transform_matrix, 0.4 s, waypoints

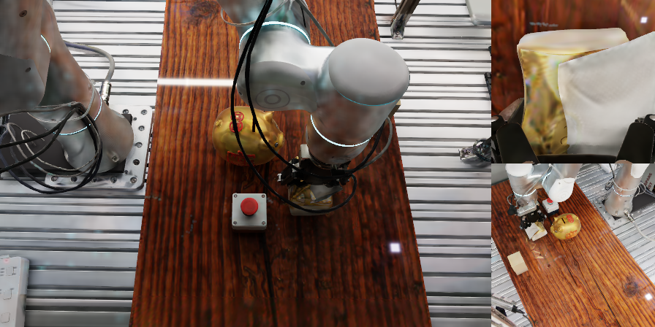R 493 -99 18, 0 0 -100, 100 3 0, 83. Camera 354 -372 803, -1 38 -92, 100 2 0
matrix: -0.027 1.000 0.001 0.493 1.000 0.027 0.000 -0.099 0.000 0.001 -1.000 0.018; gripper: 0.083

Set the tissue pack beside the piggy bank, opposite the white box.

matrix: -0.022 1.000 0.002 0.491 1.000 0.022 0.000 -0.098 0.000 0.002 -1.000 0.059; gripper: 0.043
